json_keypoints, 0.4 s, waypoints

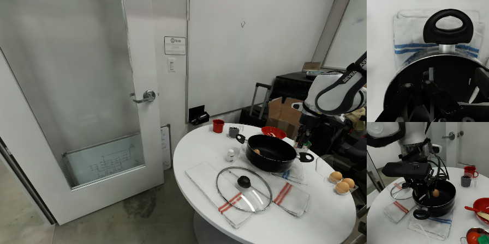R 495 -138 170, -2 -1 -100, -41 91 0, 53. Camera 346 692 602, 71 -52 -47, -58 -81 2
{"arm": {"points": [497.4, -137.0, 289.5, 510.1, -171.4, 169.5, 480.2, -104.6, 169.5]}}

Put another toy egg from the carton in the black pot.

{"arm": {"points": [345.3, -215.8, 295.6, 352.8, -251.2, 175.5, 337.2, -179.7, 175.7]}}
